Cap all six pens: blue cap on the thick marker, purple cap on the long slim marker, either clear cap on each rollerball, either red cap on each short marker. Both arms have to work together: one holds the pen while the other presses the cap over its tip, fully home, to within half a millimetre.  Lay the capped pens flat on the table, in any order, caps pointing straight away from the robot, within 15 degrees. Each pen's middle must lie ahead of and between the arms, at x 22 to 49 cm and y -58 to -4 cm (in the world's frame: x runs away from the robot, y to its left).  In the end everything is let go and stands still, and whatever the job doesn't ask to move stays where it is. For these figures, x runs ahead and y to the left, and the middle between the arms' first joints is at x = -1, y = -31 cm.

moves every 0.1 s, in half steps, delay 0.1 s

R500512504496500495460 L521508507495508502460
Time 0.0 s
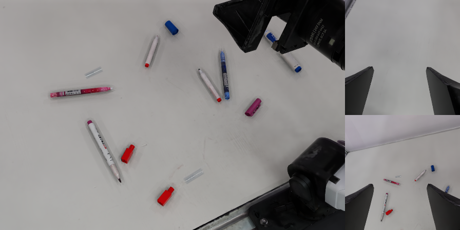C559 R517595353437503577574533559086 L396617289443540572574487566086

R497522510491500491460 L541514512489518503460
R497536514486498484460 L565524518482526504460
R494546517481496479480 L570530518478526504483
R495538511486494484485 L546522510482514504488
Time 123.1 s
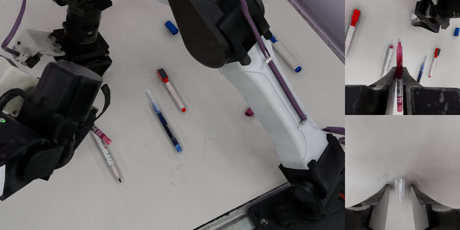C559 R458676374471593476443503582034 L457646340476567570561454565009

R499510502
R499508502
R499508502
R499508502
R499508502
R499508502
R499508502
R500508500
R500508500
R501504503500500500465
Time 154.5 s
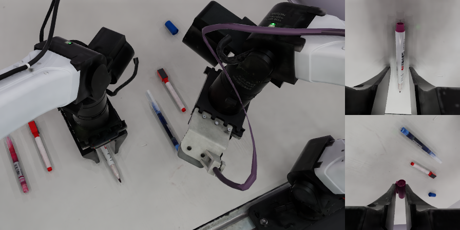C559 R516658344472596499409473533013 L466673338487598512587505549029

R493490505 L500506500
R495494504 L500506500
R498496504 L499506502
L499506502
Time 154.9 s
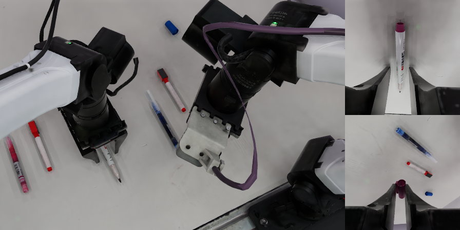C559 R515657344469595500410471532013 L466673338487598512587505549029

L500506500
L500506500
R494500495500498500490 L500502500500502500470
R484500487501496503490 L498500499500500500470
R474498476503492508490 L496500495499500502481
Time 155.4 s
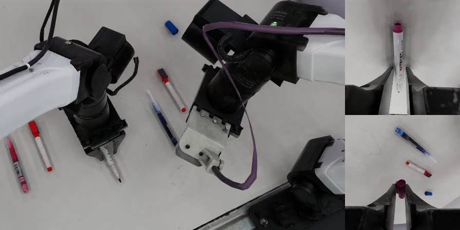C559 R515657344469595500410471532013 L466673339488598513587504549014

R469498468503490511490 L495500493496500503491
R473498461505488516490 L495500493496500503491
R483502455505486516490 L495498493496500503491
R493510449503486515490 L495498493
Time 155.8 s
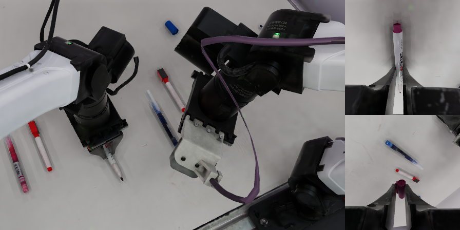C559 R509654339461592500410463524013 L466673339488598514587503549009

R499514445504486513490 L495498493
R488516444504486513490 L495474493
R477516443504486513490 L495452493
R462514451505490512490 L496428495499504497491
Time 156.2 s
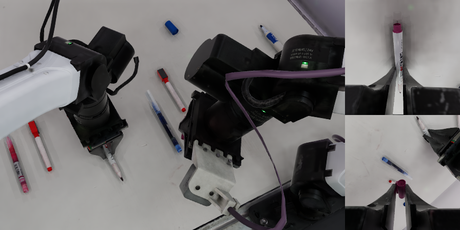C559 R506653329452588496413453512013 L466673338488598512587505549009

R450514461506494510490 L500408504505506491491
R440512472506498510490 L504400513514512478491
R435514478506502510490 L502390517519518467491
R429514481507502508490 L498388526525522456491
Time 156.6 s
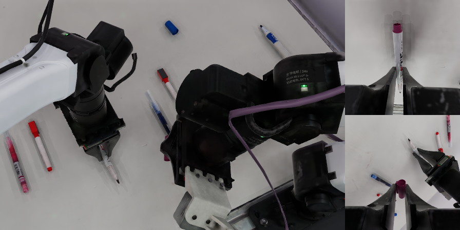C559 R498652320447584492416447504013 L466668336489599509588505548009

R424506481507500513490 L492398529527526453491
R418498485508500515490 L490420533526530450491
R411486485508500520490 L491434538527532448491
R405480487507498522490 L493442539529534448491
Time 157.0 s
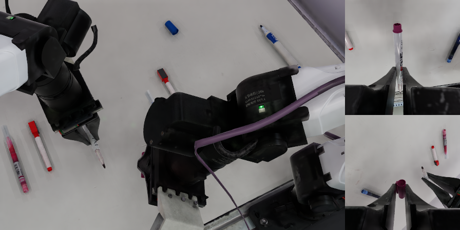C559 R489657316447585491415447500013 L461658339509599515589486542009

R403478488507496522490 L496440543532534447491
R404480493506496523490 L499436542536536447491
R411482497509494522490 L503434542537534449491
R428482499508494520490 L507438535535530457491
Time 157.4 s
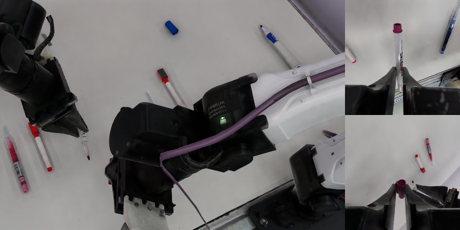C559 R477656313443581490418442498013 L457658343531594517588465534009

R437482504509490518490 L508438533534528459491
R444482507509490518490 L509442530534528461491
R448484509509490518490 L506446528533526463491
R461490509507492513490 L506452523529520470491
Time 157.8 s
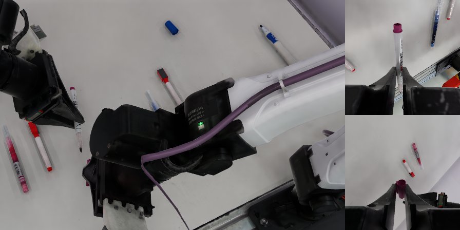C559 R469656312438578489422438494013 L456655346547586520583449524009

R468490518505494512490 L508458520526518475491
R473488522506494510490 L511462519523516478491
R476490526506496510490 L509462518522516480491
R476492524505496507490 L505466521522514480491
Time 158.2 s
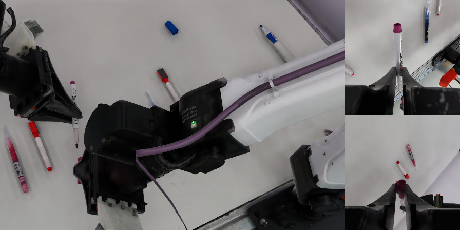C559 R466655314436576488424435492013 L456653347555581521579441518009

R478494525505496507490 L502468521522514480491
R480494521505496507490 L503472520520512483491
R485494517505496507490 L506474519519512485491
R486494511504496506490 L507478517517510489491
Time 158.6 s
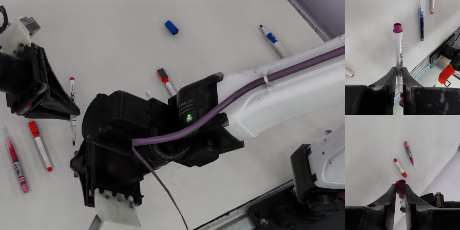C559 R464655316435575488425434491013 L456652347560577522576437515009

R488496510504498505490 L507478517516508490491
R490496511504498505490 L507478517516508490491
R490498511504500505490 L505480516514506491491
R491498509 L503484513510504494491
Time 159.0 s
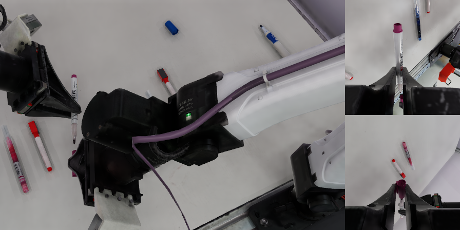C559 R463655316435575487426434489013 L456651348562575523575434511009

R495498506 L500488509506502496491
R498500504 L501492507
L500494504
L500494504
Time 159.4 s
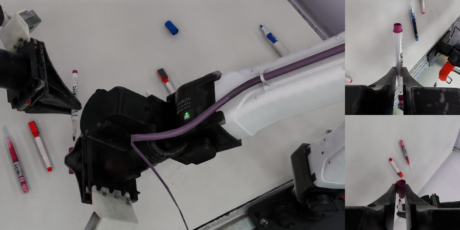C559 R462654317433574488427432488013 L457650349565572524573432507009

R504502502 L500496504
R504504502 L501496503
R504504502
R504504502
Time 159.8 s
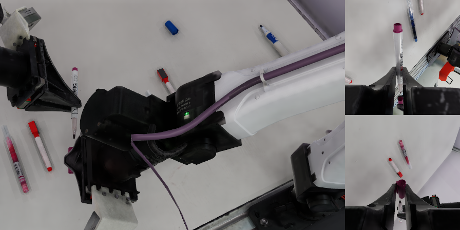C559 R462654317433573488427432488013 L457649350565572525573432507009

R504502502
R504504502
R502502501
R503504504
R504506506
R503506511
R503506513
R503506513
R502506510
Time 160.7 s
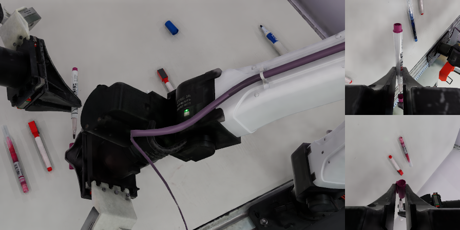C559 R462654319433574490427432489013 L457649350565572525573432507009

R502506505
R500506500
R500506496498494499490
R501506494498494499490
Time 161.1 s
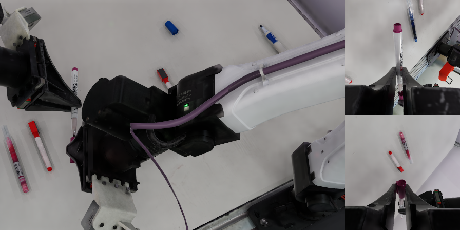C559 R462654321433573491427432490013 L457649350565572525573432507009

R501506494
R501506494
R501506494
R501506494
